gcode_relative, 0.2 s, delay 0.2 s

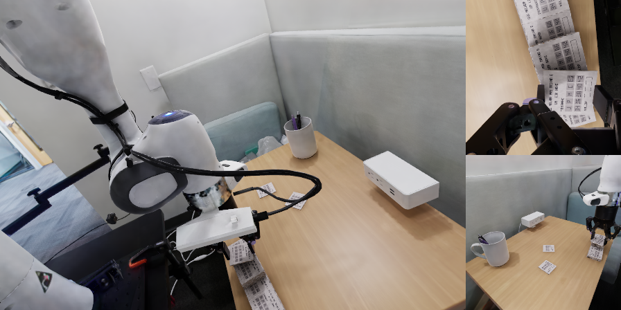R 348 11 61, -4 -2 -100, -95 30 3, 54. Camera 379 -370 503, 11 87 -49, 87 -32 -37

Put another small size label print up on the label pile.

G91 G1 X0.1 Y-3.0 Z-9.3 A0.2 B0.0 C1.3 S38.4
